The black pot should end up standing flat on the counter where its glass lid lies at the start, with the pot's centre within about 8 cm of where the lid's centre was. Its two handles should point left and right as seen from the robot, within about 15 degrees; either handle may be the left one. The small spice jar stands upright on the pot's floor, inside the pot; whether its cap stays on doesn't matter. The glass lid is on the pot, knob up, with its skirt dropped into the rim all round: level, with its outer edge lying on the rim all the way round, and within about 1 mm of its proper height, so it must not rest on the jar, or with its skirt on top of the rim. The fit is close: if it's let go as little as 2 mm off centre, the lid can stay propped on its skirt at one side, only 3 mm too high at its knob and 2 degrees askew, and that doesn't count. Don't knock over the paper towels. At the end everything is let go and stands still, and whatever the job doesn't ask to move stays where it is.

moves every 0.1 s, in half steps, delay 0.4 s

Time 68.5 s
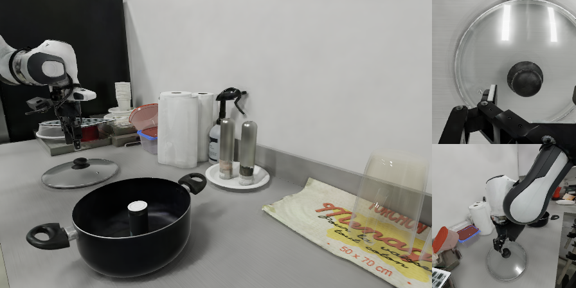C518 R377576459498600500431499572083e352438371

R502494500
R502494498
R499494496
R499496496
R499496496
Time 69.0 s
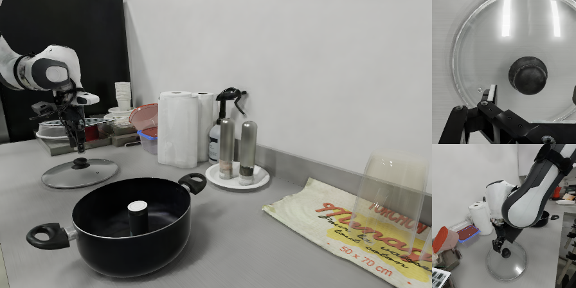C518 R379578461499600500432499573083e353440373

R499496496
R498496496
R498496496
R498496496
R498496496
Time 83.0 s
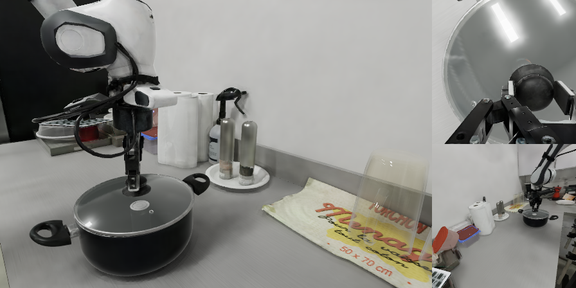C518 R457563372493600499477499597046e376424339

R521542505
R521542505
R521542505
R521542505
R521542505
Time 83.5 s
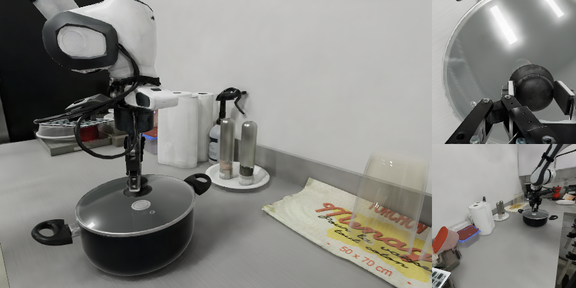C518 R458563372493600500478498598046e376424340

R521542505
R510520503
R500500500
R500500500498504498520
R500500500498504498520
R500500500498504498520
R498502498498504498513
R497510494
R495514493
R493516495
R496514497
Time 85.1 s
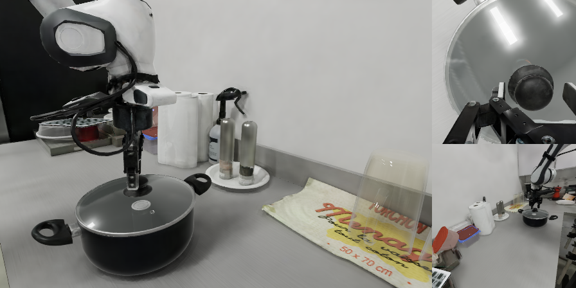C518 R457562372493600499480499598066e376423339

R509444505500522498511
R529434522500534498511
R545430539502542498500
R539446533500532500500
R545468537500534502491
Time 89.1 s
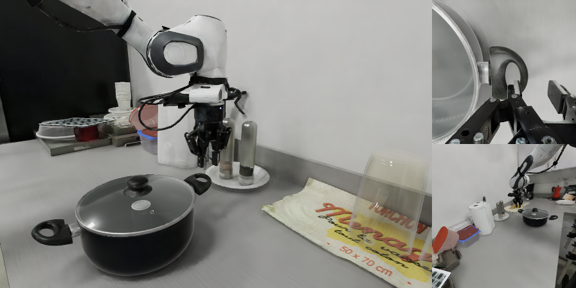C518 R496565403501600500578499563034e394453362

hold
R498506500500502500500
R498512500500506500500
R498514502500506500500
R500518500500506500500
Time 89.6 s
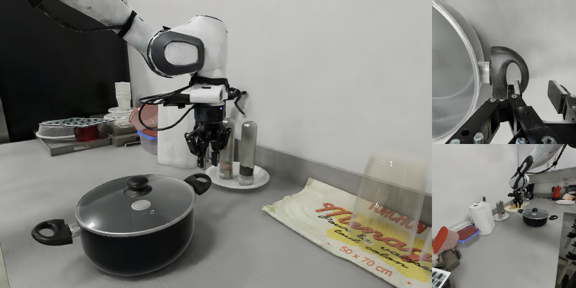C518 R496565403500600500577500563034e394453362

R502520502
R502518502
R504520503
R505520505
R505518505
R507520505
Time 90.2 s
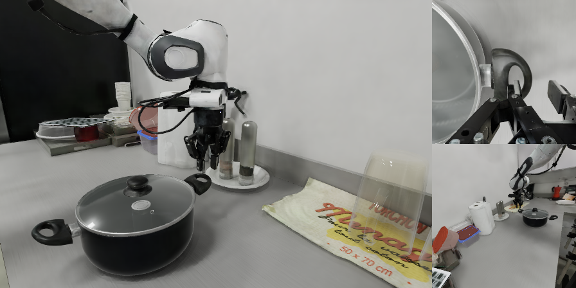C518 R495568403499600500578501563034e394455362

R507522507501504496500
R507520507501504496500
R507522509501504496500
R507522509501504496500
R507520509503504496500
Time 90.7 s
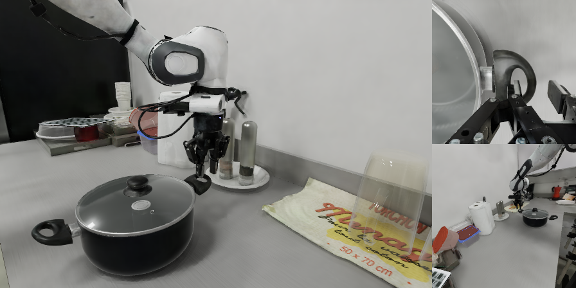C518 R495571402498600499578502562034e395456363

R507520509503504496500
R507520509503504496500
R505520507
R505522507
R505524507
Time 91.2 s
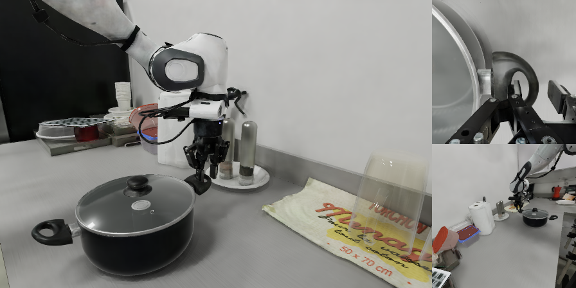C518 R495574402499600499578502562034e395458363

R505522505
R505518505
R503512506
R503508508
R503504508
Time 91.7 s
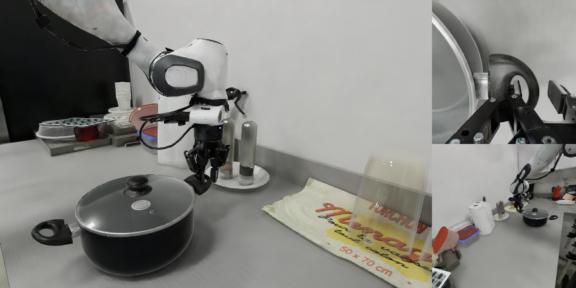C518 R495577402499600499578501562034e396459364

R503504508
R503504508
R503504506
hold
hold
hold
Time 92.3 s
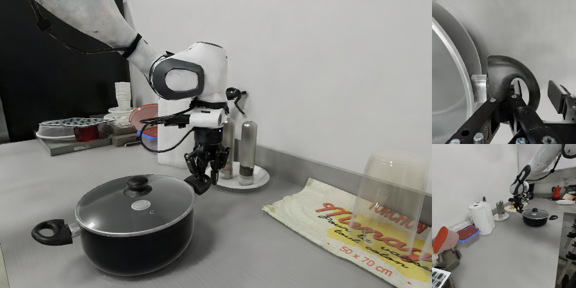C518 R495578403499600500578501562034e396460364

hold
hold
R498498496
R481498510498488500500
R467498526498478500500
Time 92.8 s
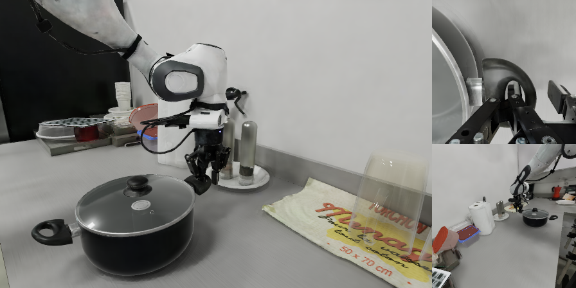C518 R496579404500600501579499561034e397461364

R445498541498464500500
R428494552498454500500
R433492541498460500500
R423488540498456500500
R416486539498452502500
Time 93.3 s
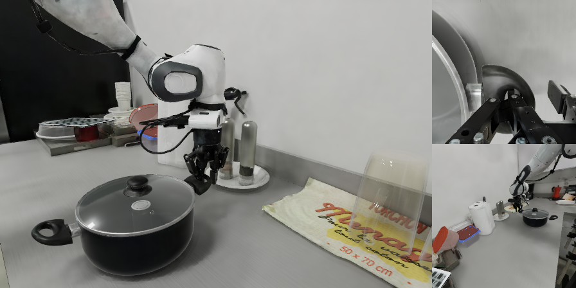C518 R494580407500600501575499566034e396460364

R427484528500460502500
R419484527500458502500
R413484527498452502500
R424486520498458502500
R416486523498456502500
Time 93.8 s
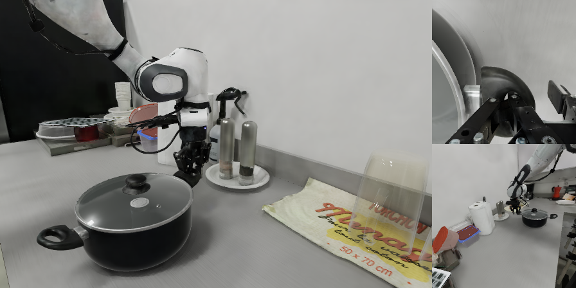C518 R483580417501600500557499582034e391457367

R410486524498454500500
R421486516498460500500
R414486519498458502500
R408486520500452502500
R421486514500458502500
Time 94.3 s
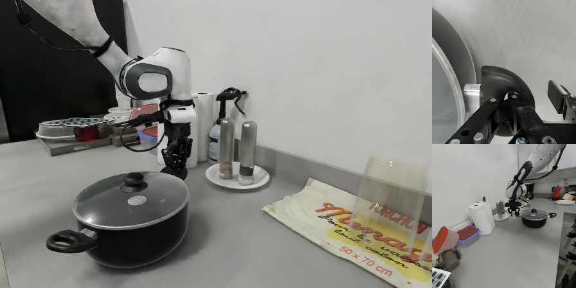C518 R470580424501600501533499594034e386453368

R415486517500456500500
R410486518498454500500
R417486515498458500500
R412486517498458500500
R408486520500456500500
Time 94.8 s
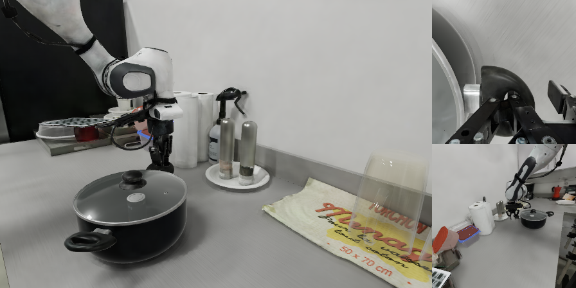C518 R457580430500600501510499600035e382448368

R413486517500458500500
R408486520500458500495
R406484522500456500495
R406484522500456500500
R402484525500458500500
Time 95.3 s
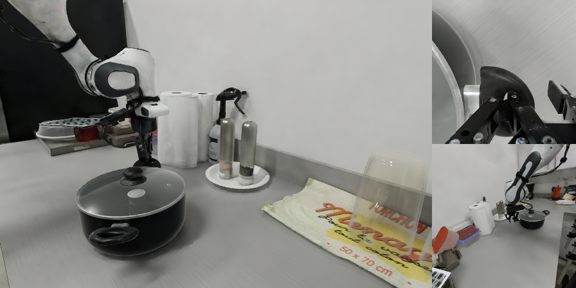C518 R444580435500600500489500599035e378445368

R400486525500458500500
R398486525500458500500
R421486516500466498500
R421486516500468498500
R420486518500468498500
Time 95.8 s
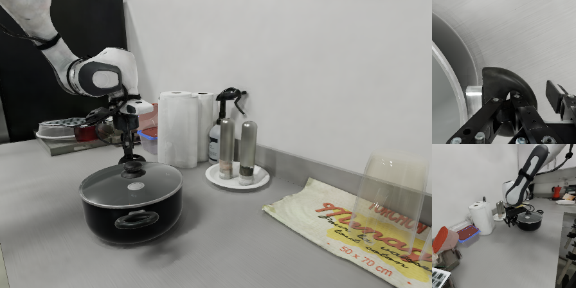C518 R427580441499600500464500593030e373442368

R410486522500466500500
R422488518500472500500
R418488523500472500500
R416488525500472500500
R409490528500470500500
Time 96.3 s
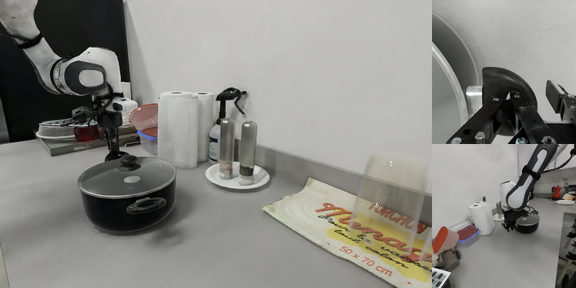C518 R413580447499600500448500586030e368440369

R422490522500476498500
R420490524500478498500
R419490527500478498500
R412490534500478498500
R427490528500484500500
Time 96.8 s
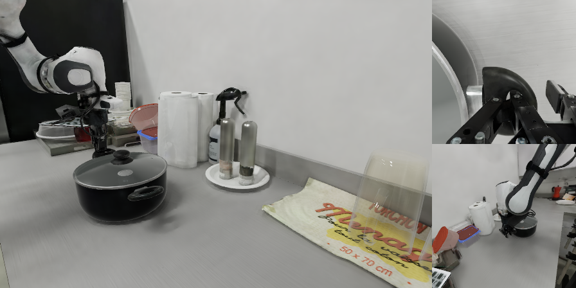C518 R399580453499600500437499578030e364440370

R426492536500486500500
R427492542500488498500
R422492550498488498500
R433496545498490498500
R432498551498492498500
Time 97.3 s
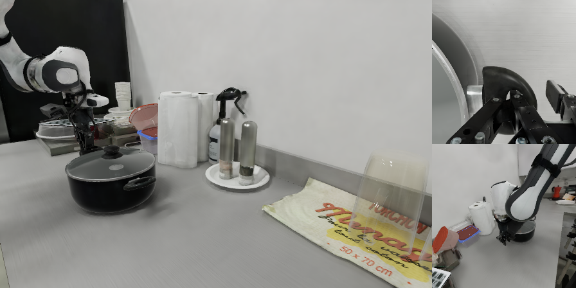C518 R385579458499600501430498571030e359440371

R433500557496494499500
R428502564496496499500
R438502554496496499500
R437504561
R438504566496498497500
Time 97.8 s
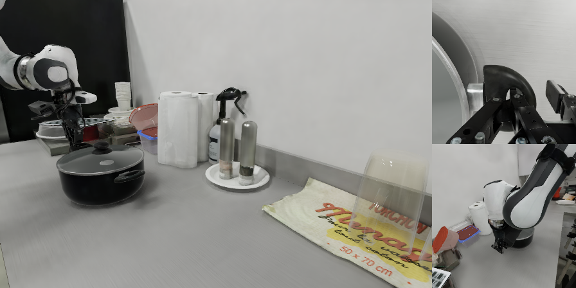C518 R374578465499600502427498568030e355441373

R435504575496500497500
R444504564
R444506570498502498500
R445506576498504498500
R442506584498506496500
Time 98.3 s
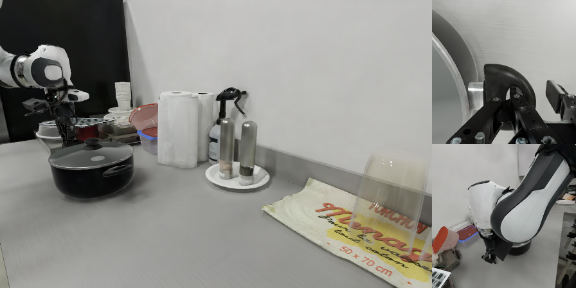C518 R361578476498600501426498568030e351447378

R451506573498504496500
R450508579498506496500
R450508585498508496500
R468506565498506498500
R483506542
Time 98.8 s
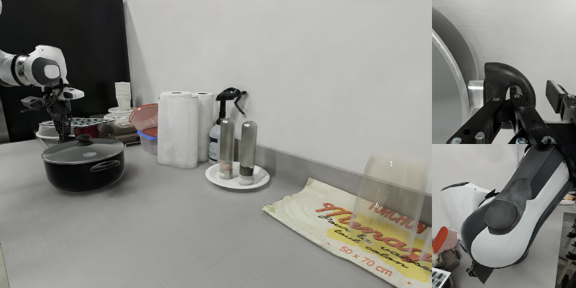C518 R353578486498600501429498570030e348453382

R493484523
R495462511
R495420509
R497382504
R509350489498498498540
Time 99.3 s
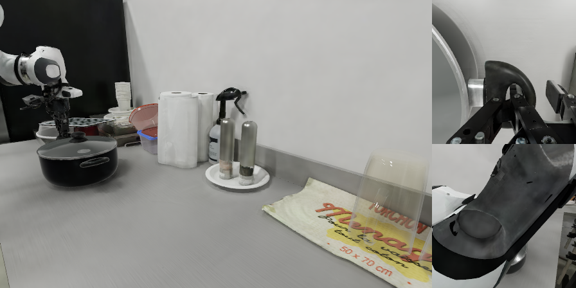C518 R348578495499600501432498573030e345460386

R520334469498498498540
R534352447496498499540
R545380428494498497540
R535430431492496497532
R523468441492494497523
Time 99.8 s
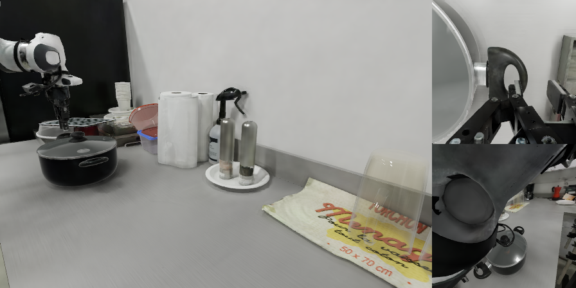C518 R349560498499600503432497573042e346454383

R510492454492492497514
R504504465494492497505
R502502471494492497500
R503498475496492497500
R502494482496494499500
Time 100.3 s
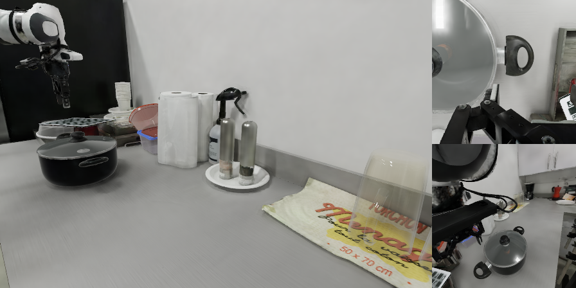C518 R354545492499600503434497575084e347443376

R500492486
R501494490
R501496496
hold
hold
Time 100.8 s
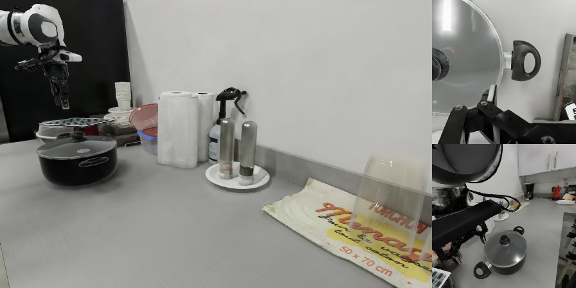C518 R354545489499600500431499573084e347442375

R502504502
R501504504
R501502504
R499502504
R499502504
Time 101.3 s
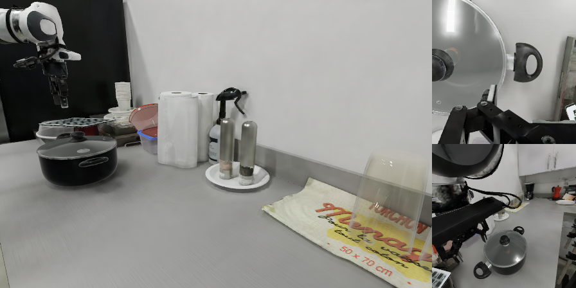C518 R355545488499600500431500572084e347441374

R499502504
R501502504
R501502504
R501502504
R501502504
R499502504
R499502504
R499502504
R499502504
R499500504
R499500504
R499498504
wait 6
